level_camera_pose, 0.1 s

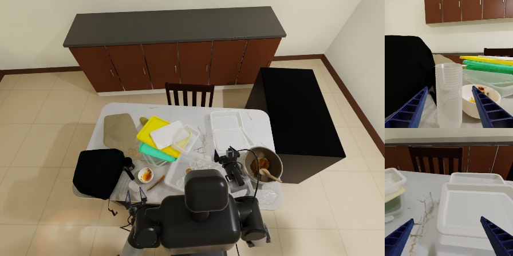R 205 1157 542, -23 25 94, 97 2 23, 103. L -369 1225 287, -24 -26 94, 97 0 25, 70. Camera 1330, 0 85 52, 100 0 0
R551789385477525594597502523103 L408806322476474594597500525070

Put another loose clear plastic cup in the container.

L409804319476474594597500525070
